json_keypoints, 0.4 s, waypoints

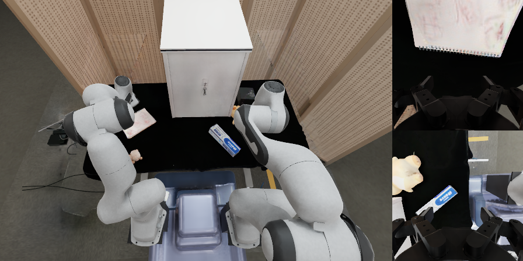R 332 -249 298, 0 0 -100, -100 0 0, 85. L 635 471 91, 23 25 -94, -73 68 0, 85. Camera -146 19 1122, 51 -1 -86, 2 -100 2
{"right": {"points": [332.2, -249.1, 418.4, 384.9, -249.0, 298.5, 279.9, -249.0, 298.4]}, "left": {"points": [607.3, 441.0, 204.2, 597.1, 506.8, 91.5, 673.6, 435.0, 91.5]}}

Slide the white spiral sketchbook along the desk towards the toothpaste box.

{"left": {"points": [621.5, 450.8, 145.9, 614.1, 517.0, 33.1, 687.3, 441.8, 33.0]}}
